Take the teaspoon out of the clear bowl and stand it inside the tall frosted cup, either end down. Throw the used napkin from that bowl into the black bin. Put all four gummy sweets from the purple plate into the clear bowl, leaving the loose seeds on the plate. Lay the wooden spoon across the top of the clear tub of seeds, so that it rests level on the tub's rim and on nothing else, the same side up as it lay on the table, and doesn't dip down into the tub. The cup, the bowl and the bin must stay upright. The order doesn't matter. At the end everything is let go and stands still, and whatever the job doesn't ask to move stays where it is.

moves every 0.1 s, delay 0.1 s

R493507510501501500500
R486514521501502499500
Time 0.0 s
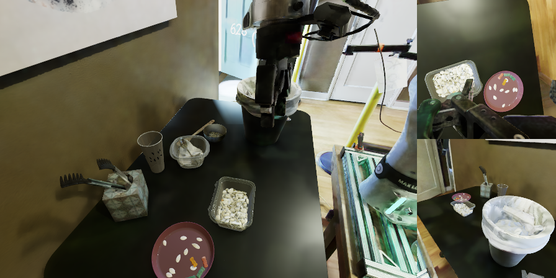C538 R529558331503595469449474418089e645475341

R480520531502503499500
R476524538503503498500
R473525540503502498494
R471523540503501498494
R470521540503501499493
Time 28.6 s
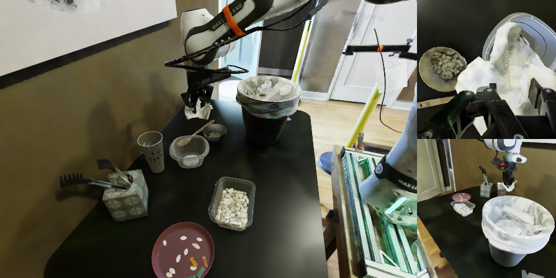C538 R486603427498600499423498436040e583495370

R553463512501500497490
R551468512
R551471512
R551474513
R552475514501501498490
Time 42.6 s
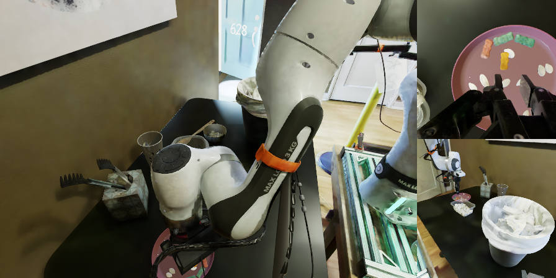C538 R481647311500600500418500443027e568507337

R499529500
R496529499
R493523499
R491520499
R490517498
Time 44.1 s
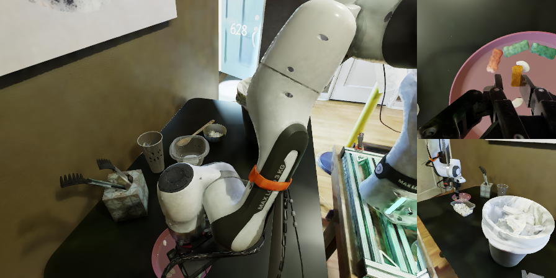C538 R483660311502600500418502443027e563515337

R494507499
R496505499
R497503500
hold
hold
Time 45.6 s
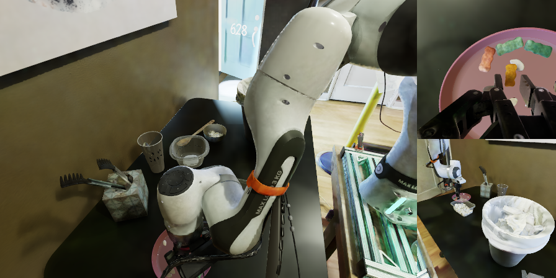C538 R481662311500600500418500443026e562516336

R502499500501500499476
R502499501500500499486
R502499502500500499493
R501499502500500499493
R501499501500500500493
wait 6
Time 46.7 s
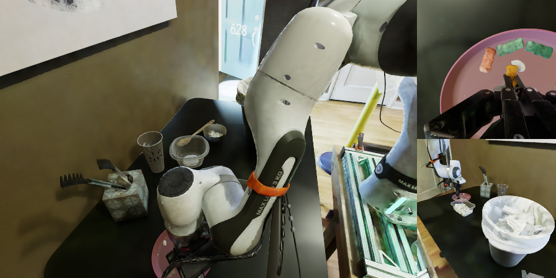C538 R481662311500600500418500443007e563516336

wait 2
R504489501
R507479501
R508463509
R508451516
R506454529500498499493
R505462538499497499493
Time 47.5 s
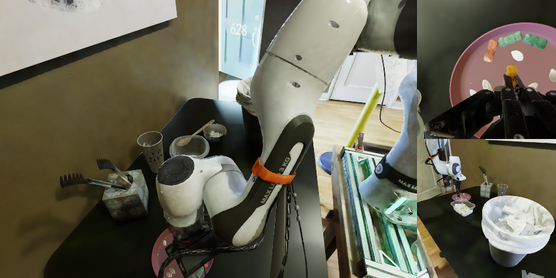C538 R481653314499600501417500443007e566510337

R505474544498495499493
R504484545498494499493
R503489543497494499493
R502491541497493499493
R501490539497493499493
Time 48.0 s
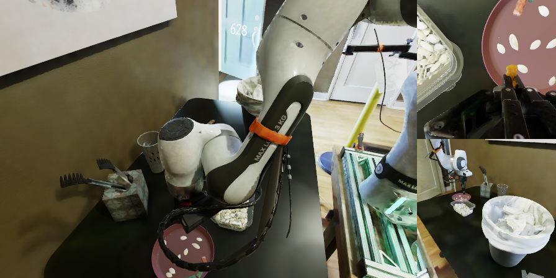C538 R481643332500600503420502440007e571503345

R500490538497493500493
R499489538497493500493
R499490538497493500493
R499490539496494500493
R498491539496494500493
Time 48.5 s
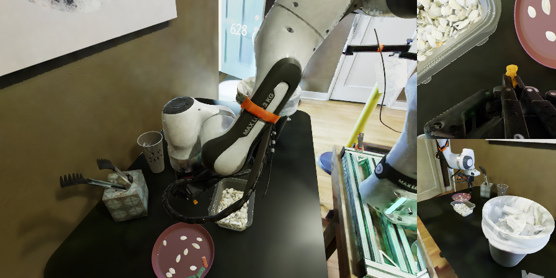C538 R481640350500600504424502435007e573501352

R497492540496494500493
R496493539496493500493
R494493539496493500493
R492493539496493500493
R490494539496494500493
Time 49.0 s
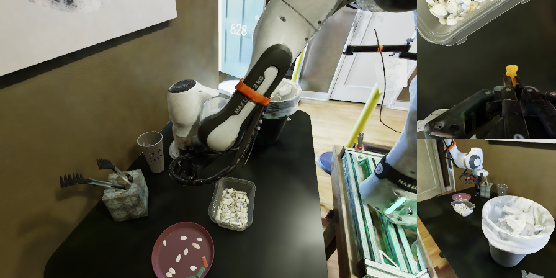C538 R482637368500600503428503430007e575500359

R489495540496494500493
R488496540496494501493
R487498541496493501493
R486501541496494501493
R485504542496494501493
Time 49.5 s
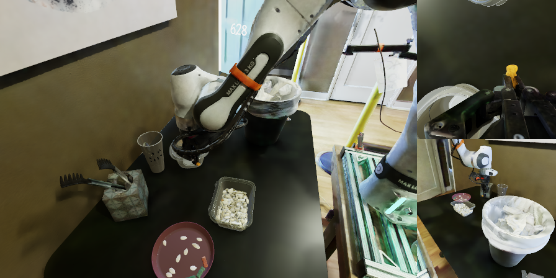C538 R481633386501600503433503426007e576500365

R484506542496495501493
R484508543496496501493
R484509544496497501493
R484510545497498501493
R483514545497498501493
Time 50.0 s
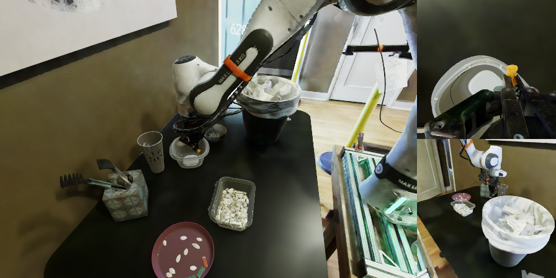C538 R481632403501600503435503424007e576503371

R483517545497498502493
R483530534496498502493
R484541524496498502493
R484549513497499501493
R483550505497499502493
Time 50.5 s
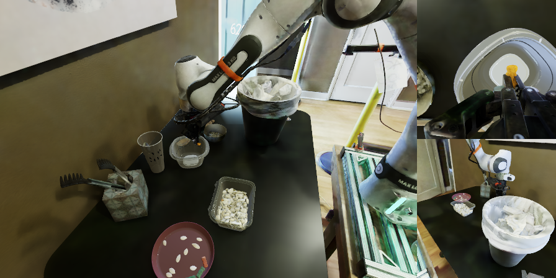C538 R480636417502600503435503424007e573509377

R481542502498498503493
R481536502498498504493
R482530503499498504493
R483525503499498504493
R485523503499498503493
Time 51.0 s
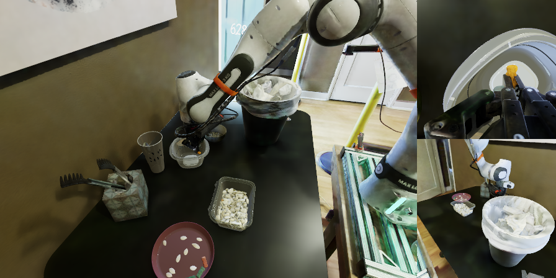C538 R480650417503600501435503424007e569517380

R486521502499498503493
R486520502499499503493
R487519502499499503493
R487519502499499504493
R488518502500499504493
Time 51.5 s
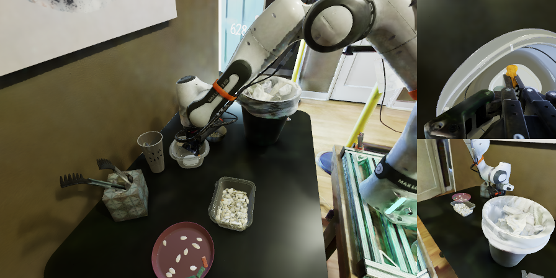C538 R480654417503600500435502424007e568521381

R488516502500499504493
R488513502499499503493
R488511502499499503517
R488509502499499503517
R488509502499499503516
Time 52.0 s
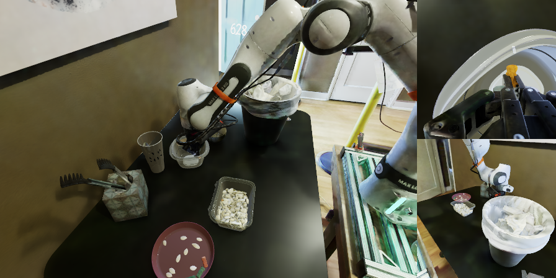C538 R479656417503600501435502424012e567522381

R488509502499499503507
R489509502499499503500
R492507501
R495504501
R498501500
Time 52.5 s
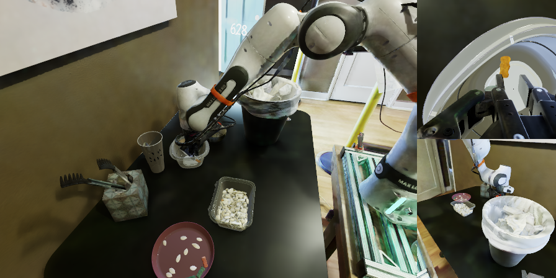C538 R477659417500600500436500423024e566525381

hold
R501497500
R502498500
R502498500
R502498499
R502498499
R502498499
R502498499
R502498499
R502498499
R502498499
R502498499
R502499499
R503499499
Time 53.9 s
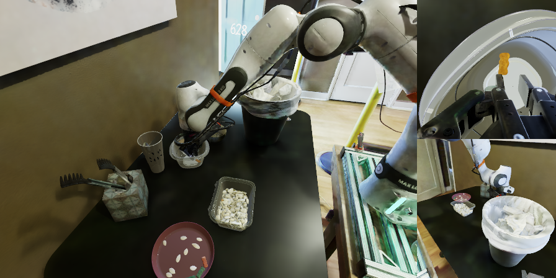C538 R476659418499600500436500423024e566525381

R503500499
R503500499
R502500499
hold
hold
hold
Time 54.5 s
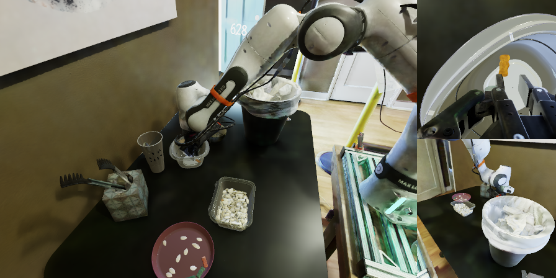C538 R476659418500600500436500423024e566524381

hold
R503490499
R506481497
R507458497
R507438497
R508435486
R509439474
R510458461500501499500
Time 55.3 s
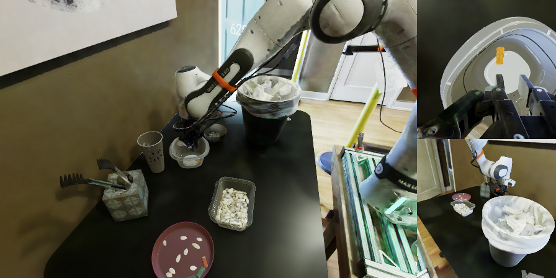C538 R477643417499600500436500423024e570515378

R510474453500504499500
R509487449500507499500
R508492450500509499500
R506494453501510500500
R504494455501511501500
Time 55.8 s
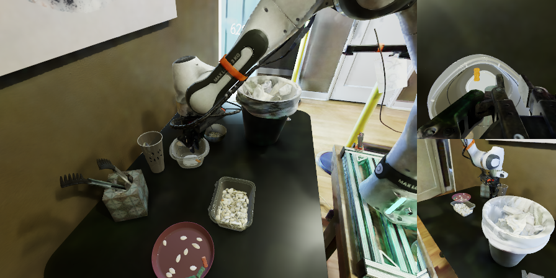C538 R480633401501600499434500425024e575504371

R503495456501511501500
R502496456501511501500
R502496457502511502500
R501497457502511502500
R501498456502511502500
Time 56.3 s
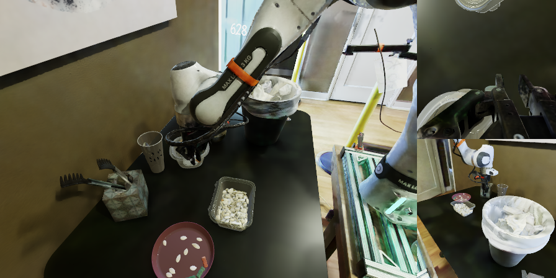C538 R482632383502600499426501432024e576499364

R501498456501511502500
R500499456501511502500
R500500457501511502500
R500500457501511502500
R499501457501511502500
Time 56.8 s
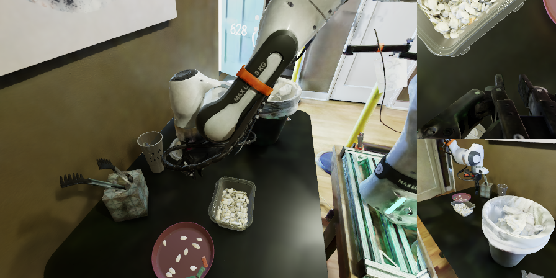C538 R484632364502600499419501442024e578496356

R499501456501511502500
R498502456501511502500
R498502456501510502500
R498503456501510502500
R498504456501508502500
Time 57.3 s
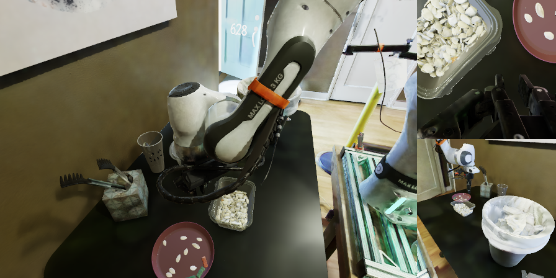C538 R486633348502600499414502450024e578495350

R498505455501506502500
R497506455501505502500
R496507455501504502500
R496510456501503502500
R495512456501502503500
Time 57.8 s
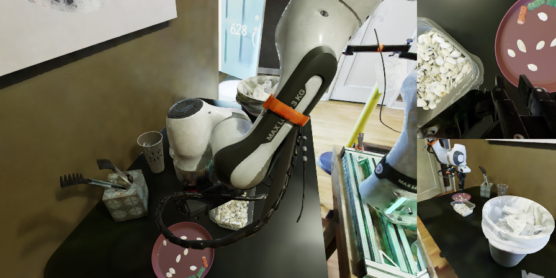C538 R489635329503600500411502454024e578495343

R493512469501502503500
R492515473501502502500
R492517477501502502500
R491517477501502502500
R489515482501502502500
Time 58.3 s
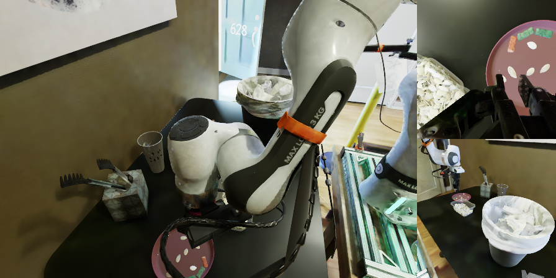C538 R491637317502600500411502455024e578496338

R488517487
R486518492501502502500
R485519494501502502500
R485518495501501503500
R484518495501501503500
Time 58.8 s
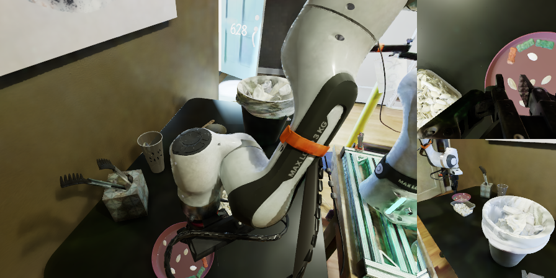C538 R493641314503600499411502455024e576498336

R484517494501501503500
R484516494
R484515494
R484512495
R484510496
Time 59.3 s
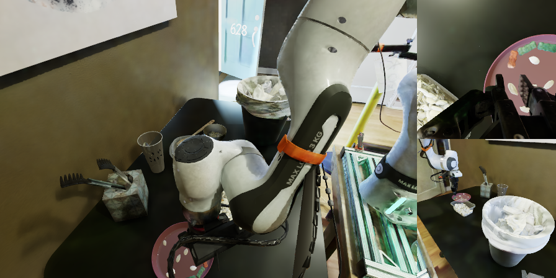C538 R493645313502600499411501455024e574500336

R484508496
R484507496
R484506496
R486506497
R490506498
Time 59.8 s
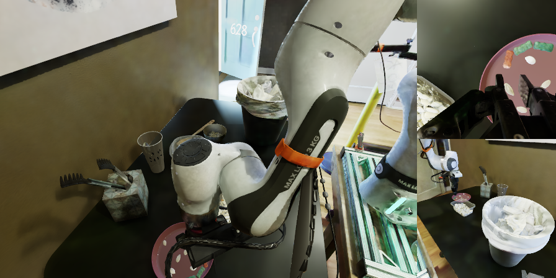C538 R490646312501600499410500456024e573501335

R495504500
R498502501
hold
R501497501
R502497500
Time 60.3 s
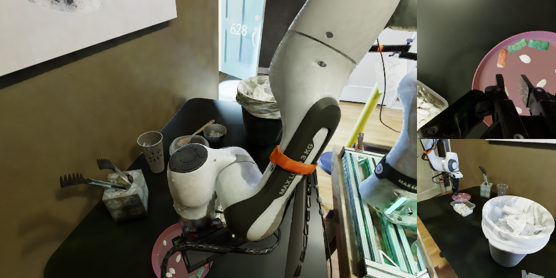C538 R488648312500600500410500456024e571503335

R502497500
R503497500
R503497500
R503497500
R503497500
R503497500
R503498500
R503499500
R504500500
R504500500
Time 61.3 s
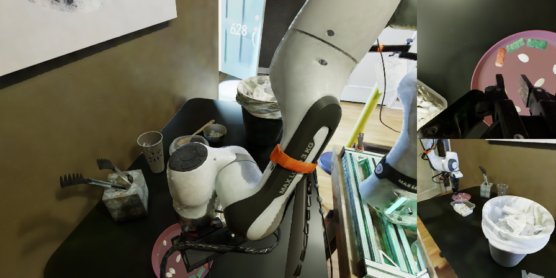C538 R488647312499600500410500456024e572503335

R503500500
hold
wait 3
R499512500500498499500
R499522500500497499500
R499527501500496499500
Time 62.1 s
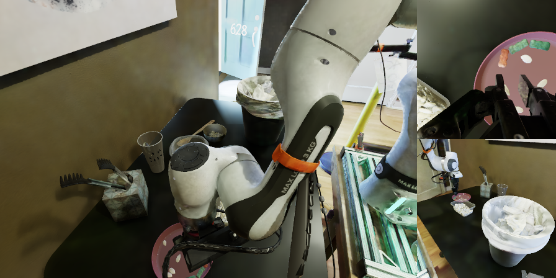C538 R489648312500600500410500456024e572503335

R497531500500496500500
R494531499500496501500
R492525499500497501500
R491522499500497501500
R489519500
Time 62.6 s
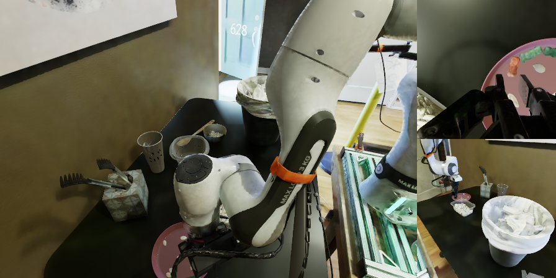C538 R491654312501600501411502455024e569506334

R488518500
R487518500
R487519501
R488519501
R488517501
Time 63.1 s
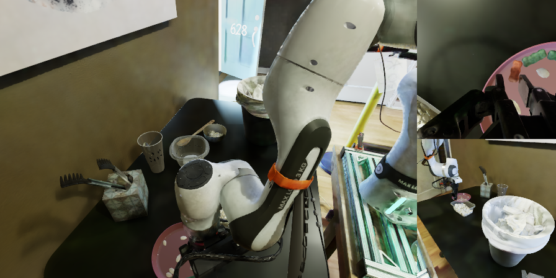C538 R492658312502600501411502455024e568508334

R488514501
R488511501
R489510501
R489509501
R491509501
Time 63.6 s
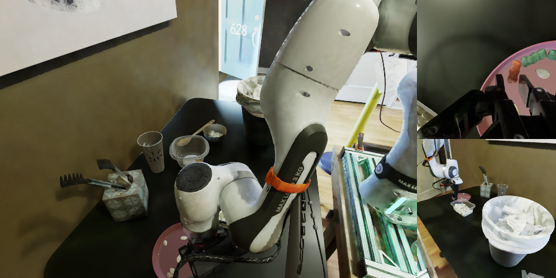C538 R491660312501600501411502454024e567510334

R493507500
R496504500
R498501500
hold
hold
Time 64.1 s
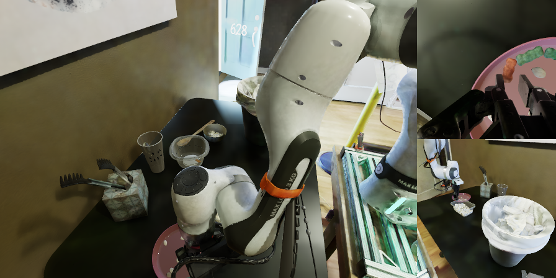C538 R488662312500600501412501452024e565513333

R502499500
R502499500
R502499500
R502499500
R502499500
R502499500
R502499500
R502499500499500500476
R502499500499500500476
R502499500499500500480
R502499500499500500489
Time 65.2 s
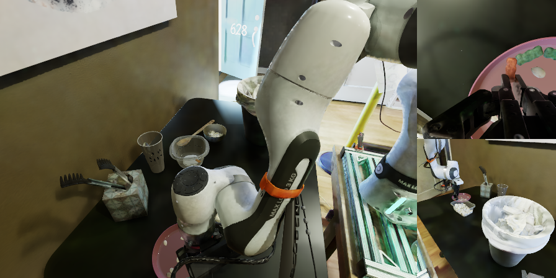C538 R488662312500600501412501452009e565513333

R502499500499500500493
R502499500499500500493
R502499500499501500493
R502499500
R502499500
R502499500
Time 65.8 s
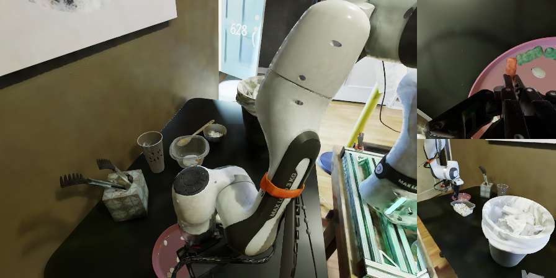C538 R488662312500600501412500452007e565513333

hold
hold
hold
hold
hold
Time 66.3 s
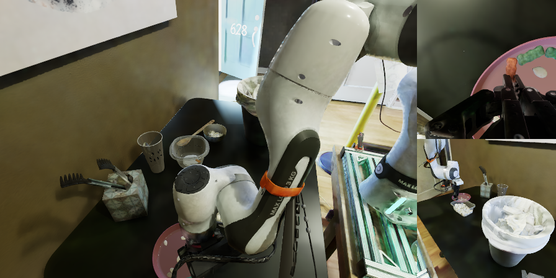C538 R489662312500600500412500453007e565512334

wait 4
R502490501
R505480501
R506463509501498500493
R507448516501496499493
R505451528501495499493
R503458538501494498493
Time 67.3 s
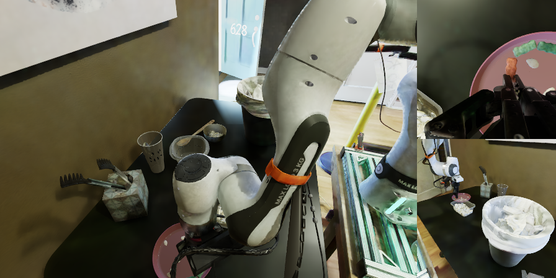C538 R488653314499600500413499451007e569507335

R502470544500493498493
R501480546500493498493
R500486545500493498493
R498489544500493498493
R497490543500493498493
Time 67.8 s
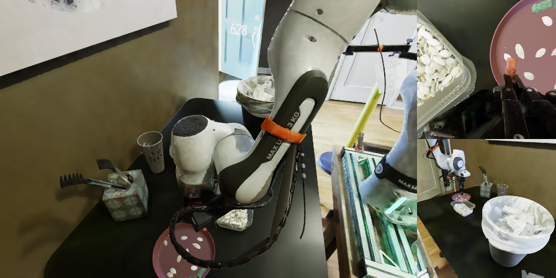C538 R487642331499600500417499444007e574499343

R496489543500492499493
R495489543500492499493
R494490543500493499493
R493490543500493498493
R492491543500493498493
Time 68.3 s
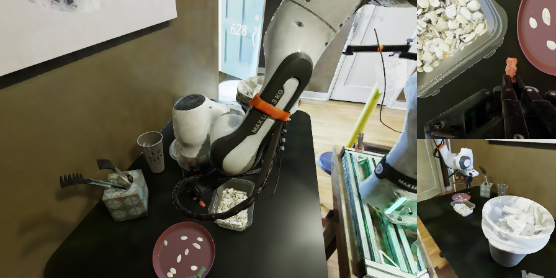C538 R486639348499600501423499436007e576497350

R490492544500493498493
R488493544500493499493
R487494544500492499493
R487495544499492499493
R486496545499493498493
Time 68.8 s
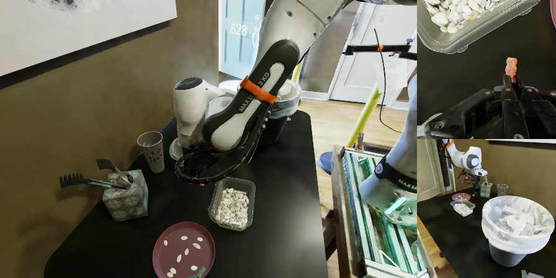C538 R484636364499600501429500429007e577497356

R486498546499493498493
R484501546500494498493
R483504546500495499493
R483506546500497499493
R483507547
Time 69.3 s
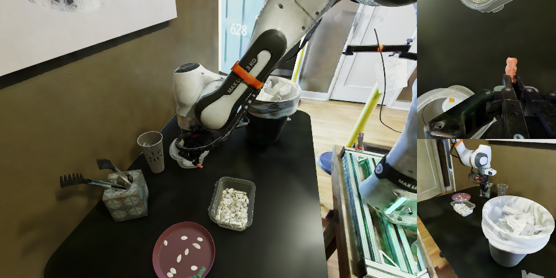C538 R482632381499600501436500424007e577498362

R483507548
R483507549
R483509550
R483511550
R483515550
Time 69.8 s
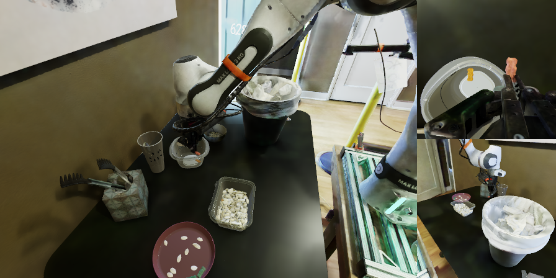C538 R479632400499600500437499423007e575503370

R483519550
R484531538
R485542527
R487549516
R487550509
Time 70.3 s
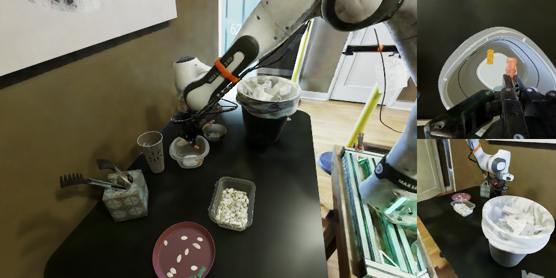C538 R477637413499600500437499423007e572509375

R486542508
R487535508
R488529508
R489524508
R490522508
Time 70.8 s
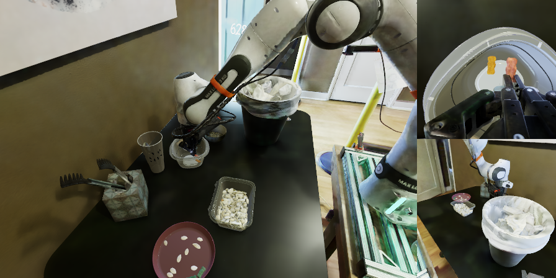C538 R476650413500600499437499423007e568518378

R491520507
R491519507
R492519507
R492519507
R493518507
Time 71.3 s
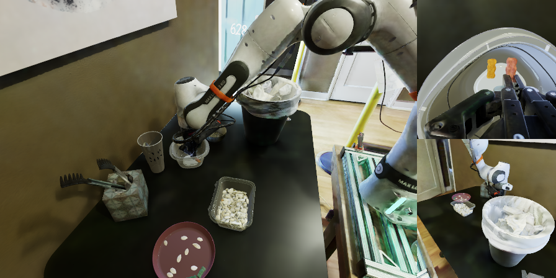C538 R476654413500600498437499423007e566521378

R493515507
R492512507
R492510508502500500514
R492509508502500500511
R492509507502500500510
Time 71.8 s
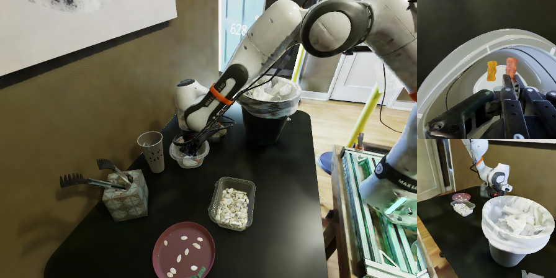C538 R476656413500600498436499423012e566523379

R494509506
R495507503
R497504501
hold
R500498500
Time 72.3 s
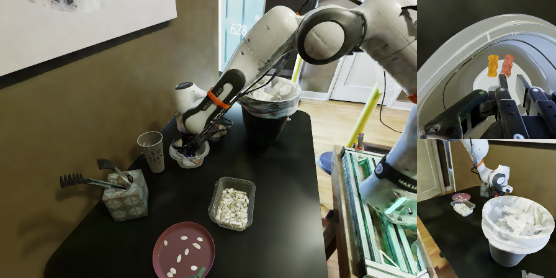C538 R474659415500600500437500422018e564526378

R502497500
R502497500
R503498499
R503498499
R503498499
R503498499
R503498499
R503498499
R503498499
R503498499
R503498499
R502498499
R502499499
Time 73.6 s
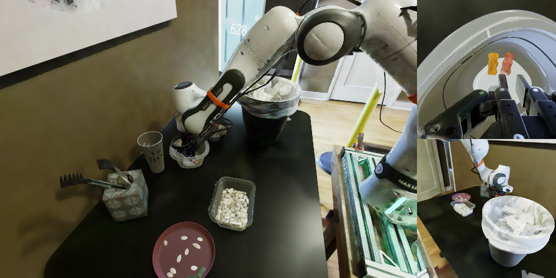C538 R474659415500600500437500422018e564526378

R502500499
hold
hold
hold
hold
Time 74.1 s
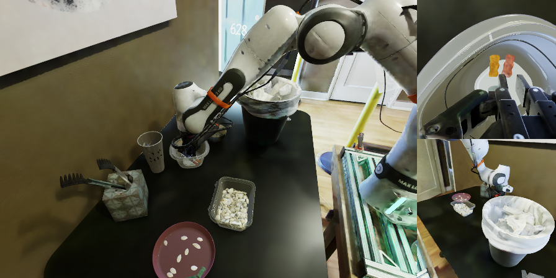C538 R475659415500600500437500423018e564525378

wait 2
R501489498
R504479497
R506456496
R507436496
R507432485500504499500
R507435474499507499500
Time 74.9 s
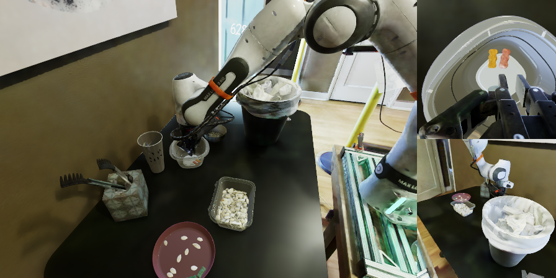C538 R474647415500600501436500423018e567518377

R507453462500509499505
R507470454500509499505
R507484450500509499505
R506491451500510499500
R505494453501510499500
